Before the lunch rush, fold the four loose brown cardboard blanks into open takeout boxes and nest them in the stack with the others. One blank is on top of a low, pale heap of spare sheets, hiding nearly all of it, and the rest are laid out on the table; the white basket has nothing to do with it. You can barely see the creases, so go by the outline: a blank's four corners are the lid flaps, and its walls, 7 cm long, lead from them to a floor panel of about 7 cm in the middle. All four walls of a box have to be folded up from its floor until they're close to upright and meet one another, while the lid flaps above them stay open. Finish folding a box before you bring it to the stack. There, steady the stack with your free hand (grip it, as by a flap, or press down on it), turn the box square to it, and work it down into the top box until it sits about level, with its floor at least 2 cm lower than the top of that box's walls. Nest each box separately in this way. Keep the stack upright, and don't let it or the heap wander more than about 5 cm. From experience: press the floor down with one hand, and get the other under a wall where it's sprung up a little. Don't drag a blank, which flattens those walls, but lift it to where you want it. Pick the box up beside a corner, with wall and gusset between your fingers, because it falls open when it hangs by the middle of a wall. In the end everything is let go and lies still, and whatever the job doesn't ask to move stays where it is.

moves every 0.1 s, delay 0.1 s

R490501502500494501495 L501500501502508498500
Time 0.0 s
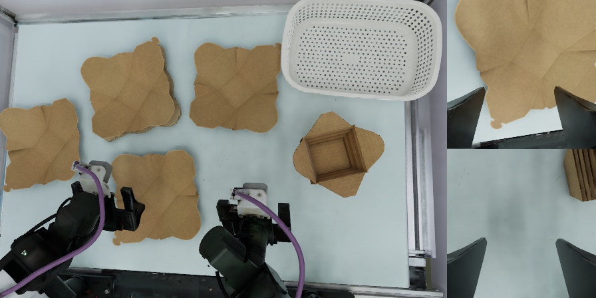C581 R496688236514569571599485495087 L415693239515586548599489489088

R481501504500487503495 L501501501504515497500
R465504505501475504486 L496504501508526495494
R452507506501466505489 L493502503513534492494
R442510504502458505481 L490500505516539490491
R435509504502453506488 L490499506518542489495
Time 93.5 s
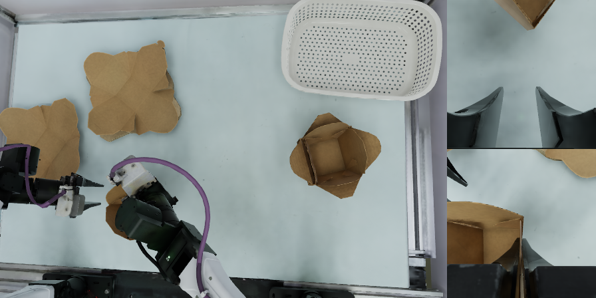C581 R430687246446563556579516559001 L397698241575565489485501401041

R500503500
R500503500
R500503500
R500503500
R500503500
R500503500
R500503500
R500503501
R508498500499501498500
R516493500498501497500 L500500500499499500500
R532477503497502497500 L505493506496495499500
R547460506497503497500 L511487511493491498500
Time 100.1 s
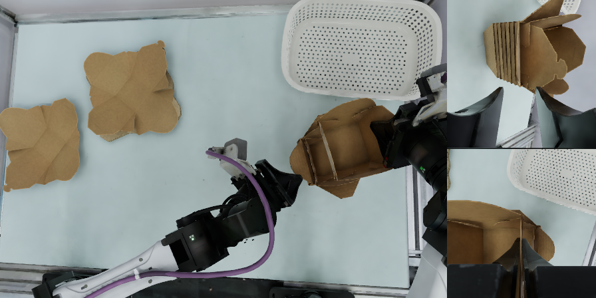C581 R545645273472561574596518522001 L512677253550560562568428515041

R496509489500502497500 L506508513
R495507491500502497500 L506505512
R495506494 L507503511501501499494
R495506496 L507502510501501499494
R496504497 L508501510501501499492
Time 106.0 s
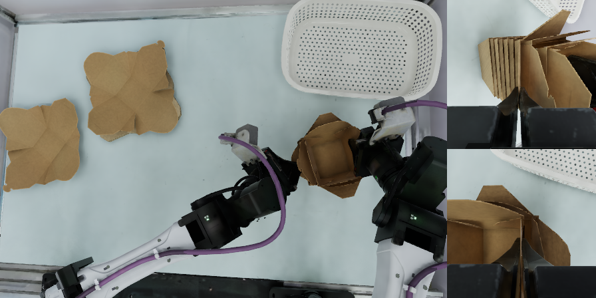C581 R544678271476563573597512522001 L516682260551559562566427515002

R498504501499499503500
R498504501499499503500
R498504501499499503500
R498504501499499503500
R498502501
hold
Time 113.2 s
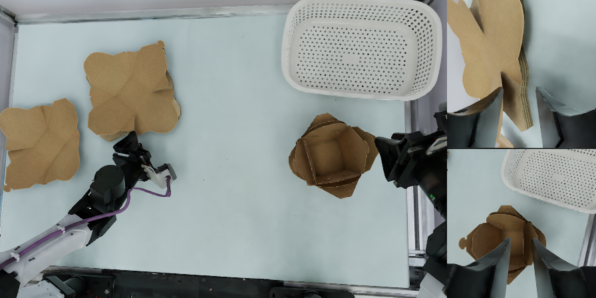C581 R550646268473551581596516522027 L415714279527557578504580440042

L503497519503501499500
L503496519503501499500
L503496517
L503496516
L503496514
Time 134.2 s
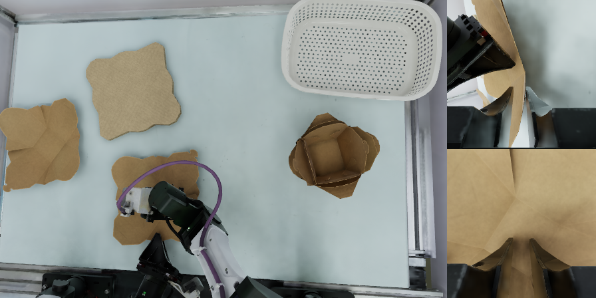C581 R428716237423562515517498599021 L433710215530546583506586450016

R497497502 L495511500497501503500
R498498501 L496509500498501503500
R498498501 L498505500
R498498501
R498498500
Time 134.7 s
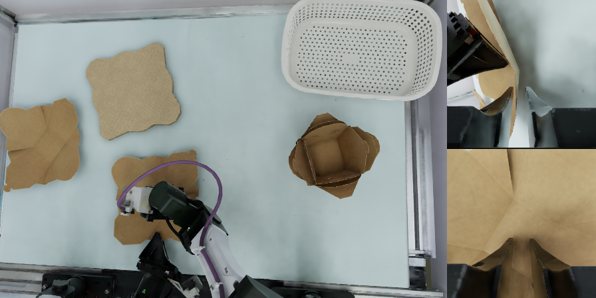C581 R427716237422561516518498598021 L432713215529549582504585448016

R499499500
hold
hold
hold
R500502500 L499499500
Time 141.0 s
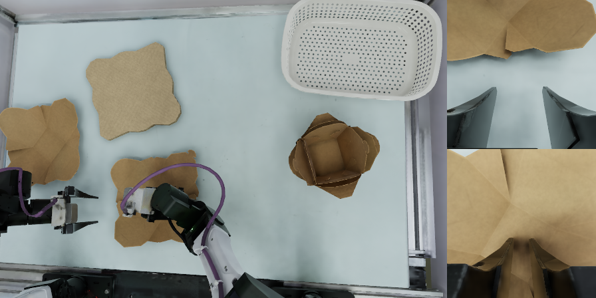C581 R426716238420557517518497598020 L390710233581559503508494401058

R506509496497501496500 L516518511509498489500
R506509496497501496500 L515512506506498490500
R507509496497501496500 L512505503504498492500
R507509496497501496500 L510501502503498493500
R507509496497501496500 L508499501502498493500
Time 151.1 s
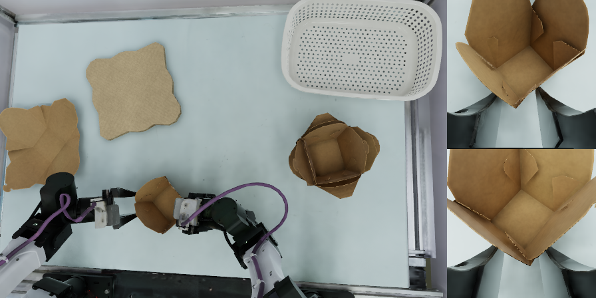C581 R445710232407532518519501598040 L425704236592539508508502400041

R488486499503497506500 L503506491497502497500
R488486499503497506500 L503506491498502497500
R488486499503497506500 L503506491498502497500
R489486499503496506500 L503506491498503497500
R489486499503496506500 L503505492498503498500
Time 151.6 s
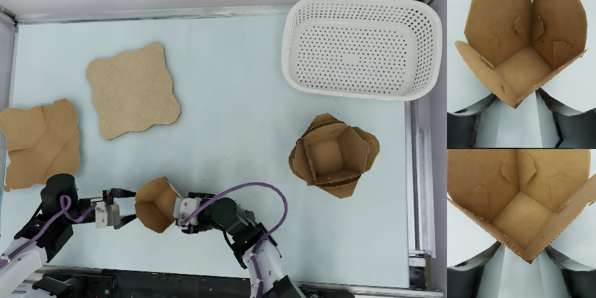C581 R445710232407532518520502598040 L425705236592538509509502400041

R490486499504496506500 L503503492497503498500
R490486499504496505500 L502502492497503498500
R491486499504496505500 L502502492497503498500
R491486499504496505500 L502502492497503498500
R492486499504496505500 L503501492498503498500
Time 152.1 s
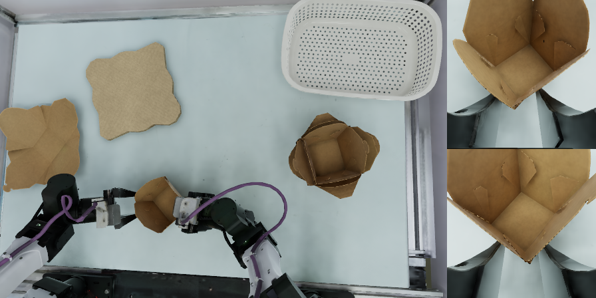C581 R445710232407532518520503598040 L425705236592538509509502400042

R492486499504496505500 L503501492498503498500
R492486499504496504500 L503500492498503498500
R492486499504496504500 L503500492498503498500
R492486499504496504500 L503500492498503498500
R492486500504496504500 L503500492498503498500
R492486500504496504500 L503500492498503498500
R492486500504496504500 L503500493498503498500
R492487499504496504500 L503500492498503498500
R494486500504497504500 L501501491498503498500
R496486500504497505500 L499502489497504498500
R503487499504498504500 L495502487497506498500
R510489499504500503500 L491503486497508498500
R524492497502502500500 L488502488497509499500
R540497497499506496500 L486498493497510499500
R550500499496509492500 L482494496499509499500
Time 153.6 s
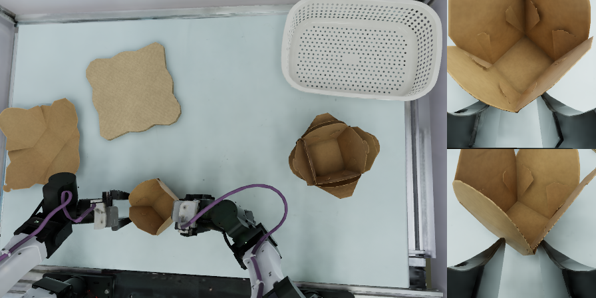C581 R444705231405526516516500599040 L422707234592539503504499400042

R555506499493510488500 L477492498500507500500
R547508497490510484500 L473491494499505501500
R540511492488510482500 L472490491498504502500
R535510490486510481500 L470486489498503503500
R532506495487512480500 L469483489497503503500
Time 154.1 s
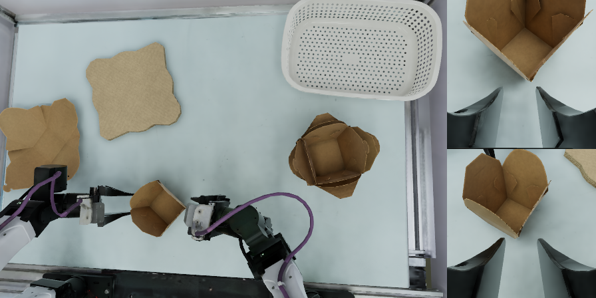C581 R454693232407527523523497597040 L413705236591541499499500400042

R532502498487513480500 L468481490498503504500
R533502499487514479500 L468480492498502505500
R531501501486517479500 L473485492498502506500
R529500505485519479500 L479488492498502505500
R519501515481524480500 L486493492497502504500
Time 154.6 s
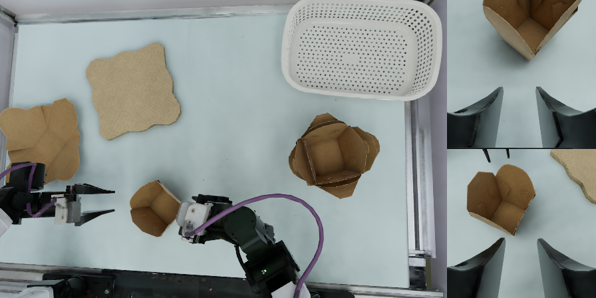C581 R457681235412535531532497595040 L404699237590543501500503400042

R510502524478528482500 L490496492497502503500
R500510533474531483500 L493498493497501503500
R494520537471533483500 L494498494497501503500
R492526535473532485500 L494498495497501503500
R492525530477530486500 L494498495497501503500
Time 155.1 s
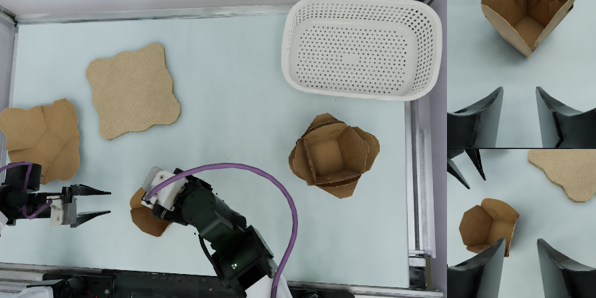C581 R447669247423547542552509585040 L403698237590544500499502400042

R494527512483524488500 L495498495497501502500
R494529499487519489500 L496499495
R502534489490513489500 L498500496
R508536486492510488500 L500500498
R517531495494509489500 L500500500
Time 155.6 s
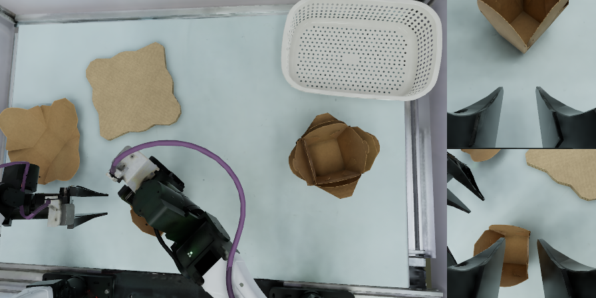C581 R434671248430555545564519575040 L401698235589546498498499400042

R522528501495509489500
R525528504495508489500
R526528504496508489500
R525528504496507489500
R525528504496507489500
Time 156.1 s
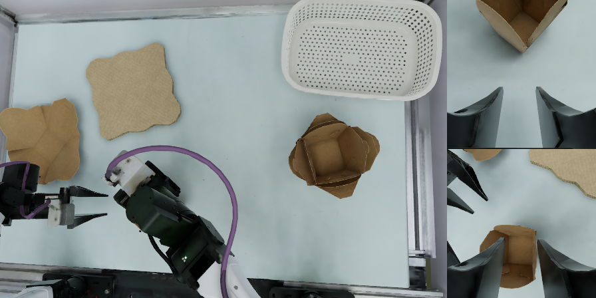C581 R433672247431555547565519573040 L401698235589546498498499400042

R524527502495506490500
R521524500495505491500
R515516500496503493500
R508507501498502497500
R502502500
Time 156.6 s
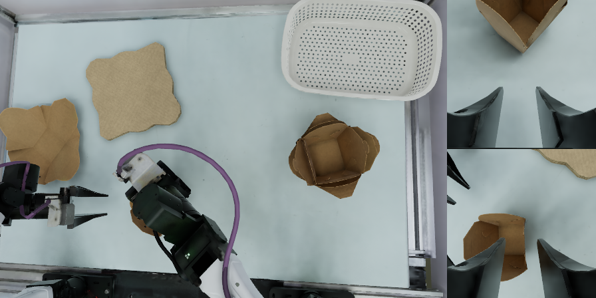C581 R439678247439563548571516569040 L401698235589546498498499400042

hold
R498499500
R498499500
R498498500
R498498500
R498498500
R498498500
R498498501
R499499501
R496499500501498501505
R494500500502497501505
R491506499502496502508
R488513497502495502505
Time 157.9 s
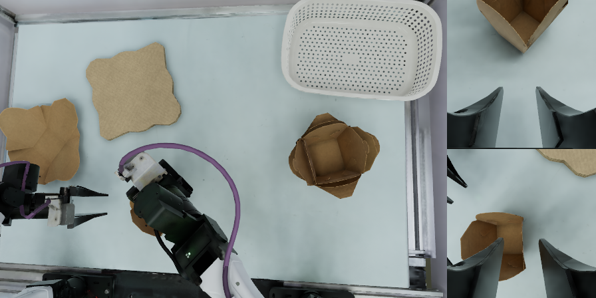C581 R439679248439563548571516569045 L401698236589546498498500400042

R487525495502495501500
R487532495502496501500
R487535493502496501489
R486536492502496502489
R486531494503497502484
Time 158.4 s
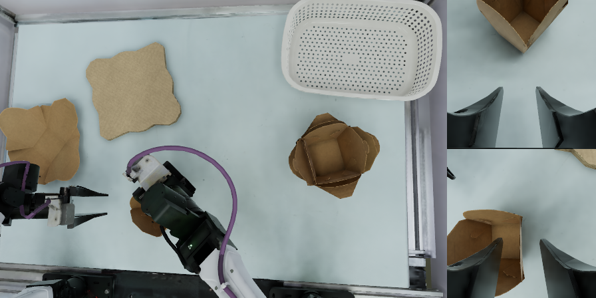C581 R438691246439564546570517570043 L401698236589546498498500400042

R485528496503498503491
R485522498503498502491
R485518500503498502500
R487512501
R489508501
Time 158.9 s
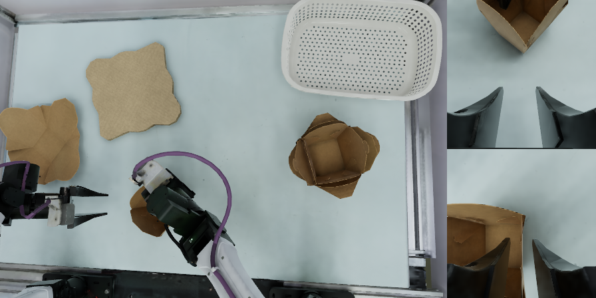C581 R435704245438565544568517571028 L401698236589546498498500400042

R492503499
R493500499
R494499498
R495499498
R496500497
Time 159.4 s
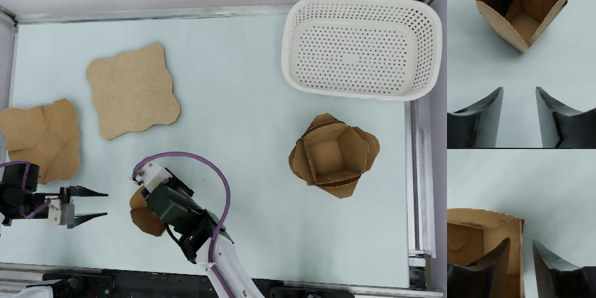C581 R434705246437563545568516572028 L401698236589546498498500400042

R496500497
R497500497
R498500498
hold
hold
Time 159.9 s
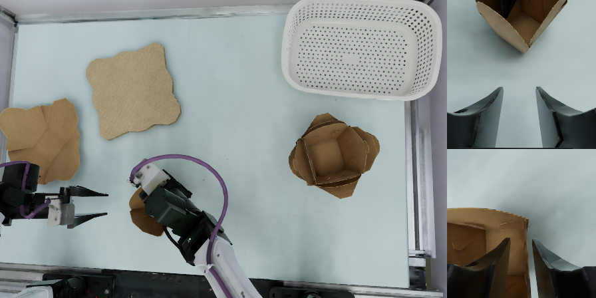C581 R433705245437563545567516572028 L401698236589546498498500400042

hold
R500500500499500500472
R500500500499500500472
R500500500499500500482
hold
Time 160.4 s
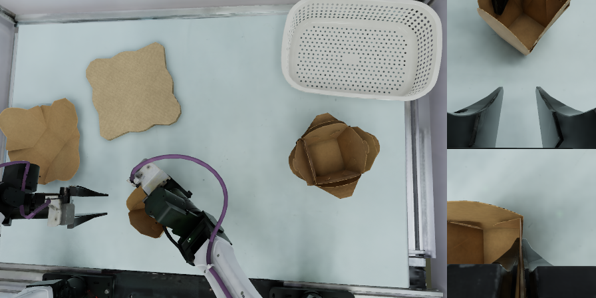C581 R433705245437563545568516572001 L401698236589546498498500400042

R501499499499500499500
R502497498498500498500
R503488497498500497500
R505478497497500497500
R504463498498500498500
R502447499
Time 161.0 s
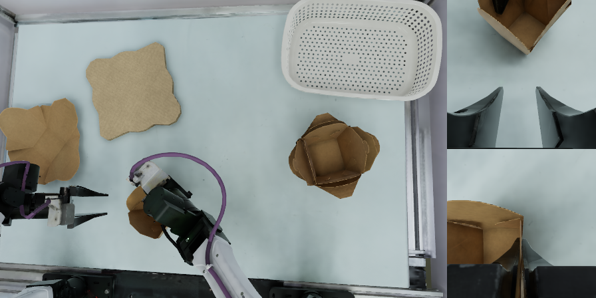C581 R434705244439566544568516571001 L401698236589546498498500400042

R499441502502499503500
R497443503504499504500
R500461501503499503500
R503478500
R503485499
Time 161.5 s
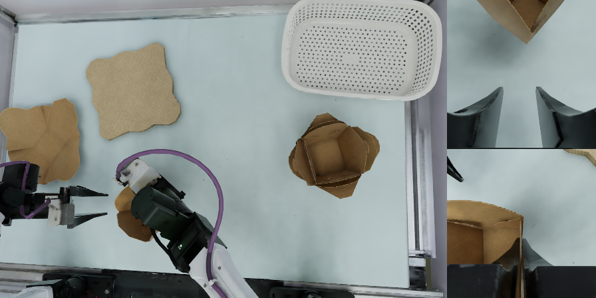C581 R433692245438565544568516571001 L401698236589546498498500400042

R501485501
R500483502
R499482502502500503500
R499482502503500503500
R499484502503500503500
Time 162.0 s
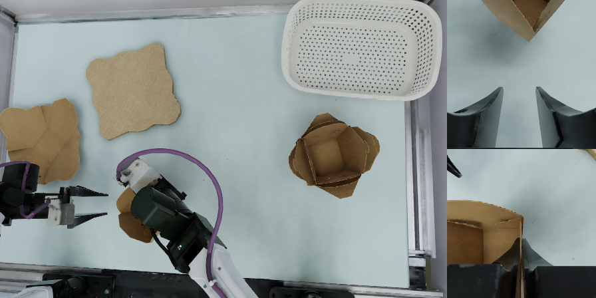C581 R433691244439566544568516571001 L401698236589546498498500400042

R499489502
R500496502
R500502501
R501504501
R500504500
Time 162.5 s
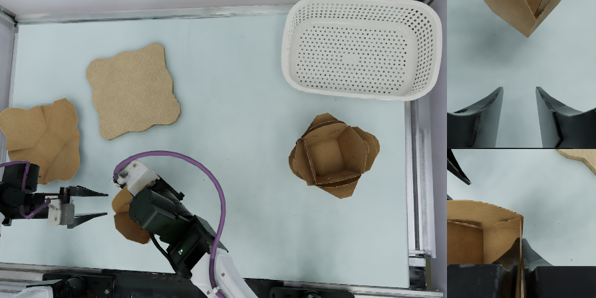C581 R433687245437563546568516572001 L401698236589546498498500400042

R500504500
R500504500
R500504500
R501504501
R500504500
R500503500
R500503500
R508499500498501498500 L500501499
R516494500497501497500 L500501499500499501500
R531477501496503497500 L500504500495498505500
R544459505497505497500 L500507501490497508500
R554436508498506500500 L502510505483495516500
R558423509500506502500 L504514510477493524500
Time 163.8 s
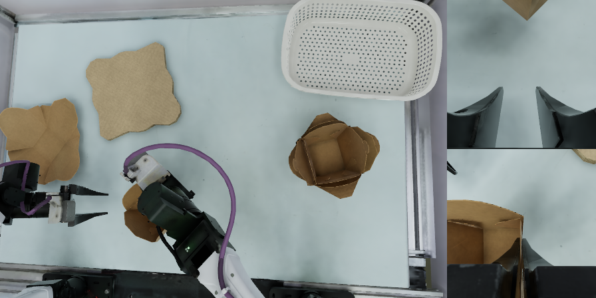C581 R441684247442567546572516568001 L401698236588547498501495400042

R562427507499506502500 L508515518474489530500
R565438503497506500500 L511517522473484534500
R567450501495506499500 L516515527475477536500
R568455500494505499500 L520511531479472536500
R570458501494505499500 L528506535485465534500
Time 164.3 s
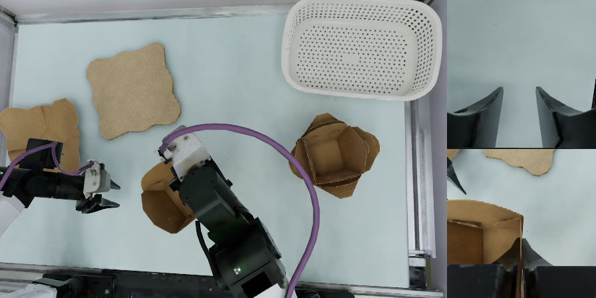C581 R465655255446562557580516558001 L410700242571569488514470406042

R571459501495505500500 L534502538490460531500
R572464501496505501500 L545497539495455526500
R572470502496505501500 L553493541499451522500
R572481505495506502500 L564487540503448514500
R571488508495506502500 L571483539506446508500
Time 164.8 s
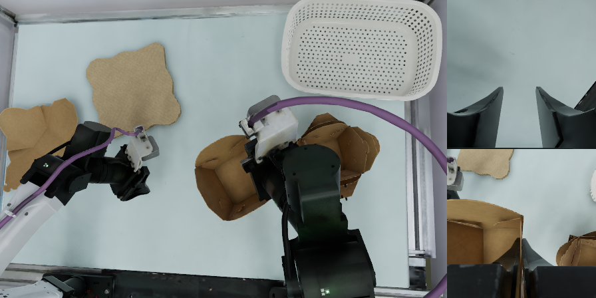C581 R497637262456560566588516545001 L429699250549587500556468424042

R571500511495506503500 L578477535509445500500
R572506513496506503500 L584472533511444495500
R570512513497506503500 L587467527511445488500
R567515513498506503500 L588462523511446482500
R551515509498504504500 L586458517510448476500
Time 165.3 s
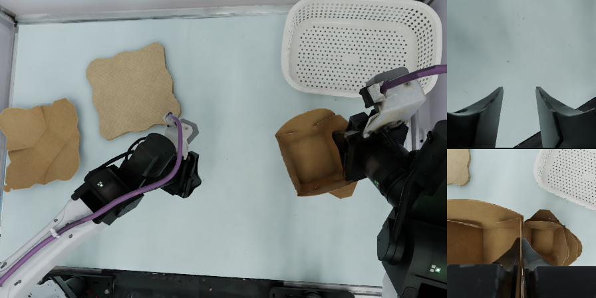C581 R531637269469562572595517527001 L460691253542587526587469461042

R537513506498502504500 L585453513510450471500
R516507502499499504500 L583449508508453467500
R502501500500497504500 L582445503508455465500
R494497498501496504500 L573450504507462467500
R493496498501496504500 L565455506506468469500
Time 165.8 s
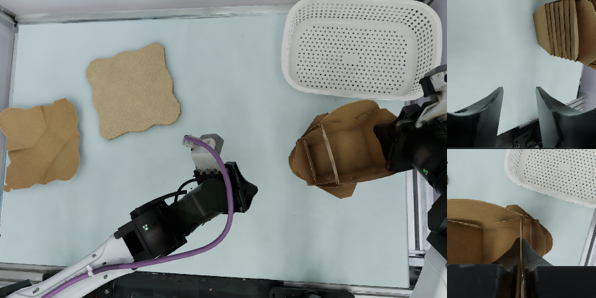C581 R545642272473563573596518520001 L494677246549572548581442503042

R493497498500497503500 L548472516506476477500
R493497498500497503500 L535485526507481484500
R493497498500497503500 L522492531507485490500
R494498498500498503500 L515493530508488493500
R495501498499498503500 L508488525508490494500
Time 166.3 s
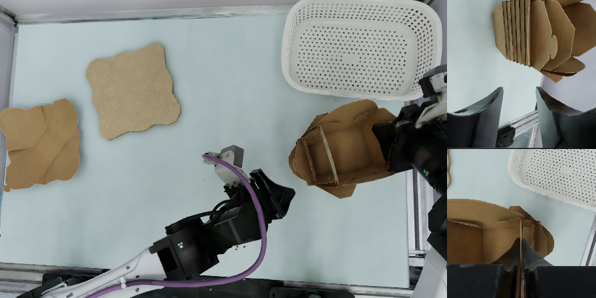C581 R544641272471562573596519523001 L508677246552567554571432516042

R497502498 L504482522509491494500
R499502498 L503480521509492494500
L503479520509492494500
L503480519509492494500
L503480519509492494500
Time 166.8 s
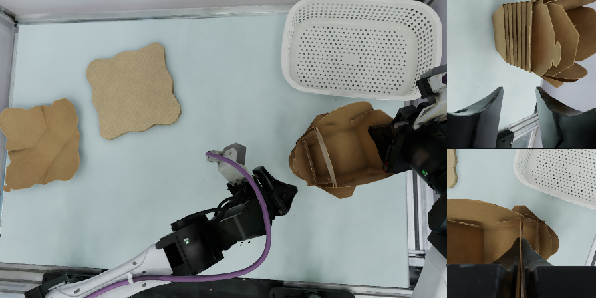C581 R543642271468562572595521524001 L509678247552566555570431517042

L502482517509493495500
L501485514507494496500
L500489510505496498500
L499493505503498499500
L499497502
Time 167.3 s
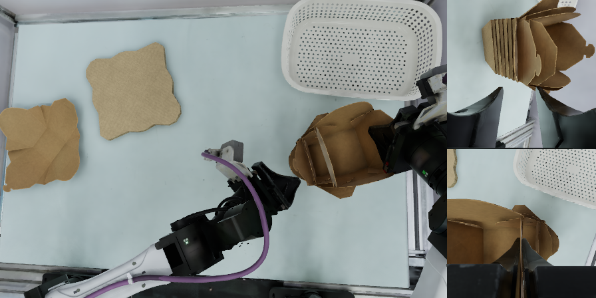C581 R543642271468562572595521524001 L510673252551559563566426515042

hold
L498502498
L498503498
L498503498
L498503497
L499503497
L499502497
L499503497
L499503497
R501500502501501498500 L500503499
R502500504502501497500 L502503500
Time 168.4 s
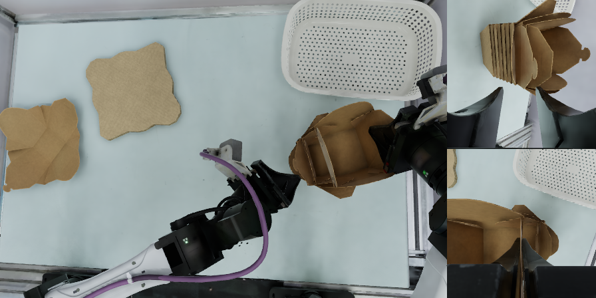C581 R543642271468562572595521524001 L510673252551558563566426516042

R501503502503501496500 L504505504499501500493
R500506501503501495500 L506508507499500500493
R497510497502501495500 L508511510499500500494
R495509494501501495500 L510514512
R494504495502500496500 L512516512
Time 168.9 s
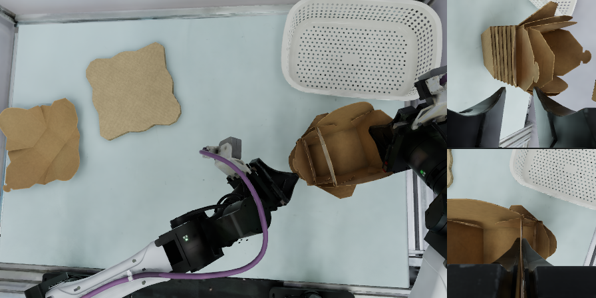C581 R544644271470562572595520523001 L510674254550559563566426516035

R494501496502500496500 L513516512
R495500498502500497500 L514512511500501500495
R496501498 L514509511500501500495
R496502498 L513508510501502500493
R496502498 L512508509
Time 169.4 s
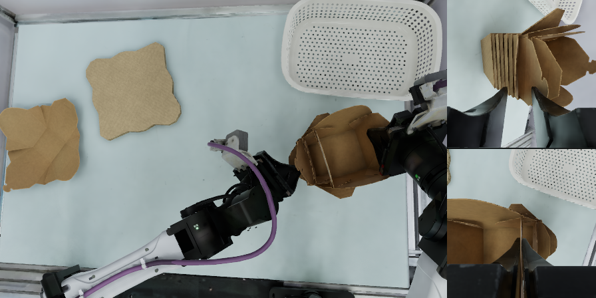C581 R543644271471562573596518523001 L513678258550559564565426517030

R496502498 L509510507
R496500498 L509508506
R498498500 L506508504
L505507502
L504508501
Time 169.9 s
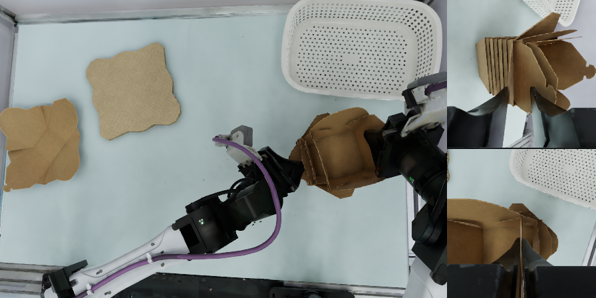C581 R542644270472561574596515524001 L515678260551558564565426517027

R501502500 L504508501
R500502500 L504508501
L503508501
L502506501
L500503500
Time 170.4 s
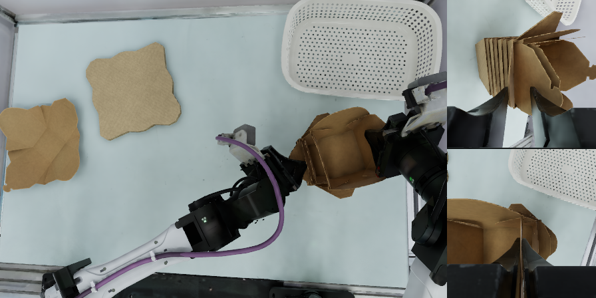C581 R542644270472561574596515523001 L516680260551559563566426516027

hold
L500497500
L500497500
L500497500
L500498500
hold
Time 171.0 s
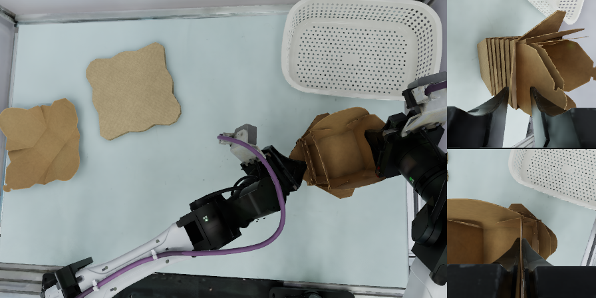C581 R542644270472562574596515523001 L516681260550560563567427516027

hold
R501502501 L500499500500499499500
R501503501499500500500
R502504502 L499501501
R502505502498500500500 L498503501
R502505502 L498504501500499499473
R502505503 L497505500500499499473
R502504502 L498503501500499499483
R502503502 L497502500
R502502501 L496502500
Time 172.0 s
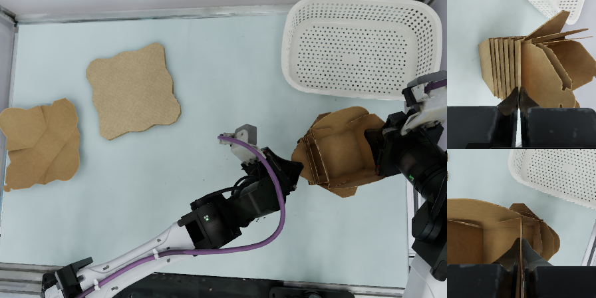C581 R542645270472562573596516523001 L516682260551559563566427516002

R502502501 L496501500
R502501501 L496502500
L496501500
L496501499
R501497499 L496501500
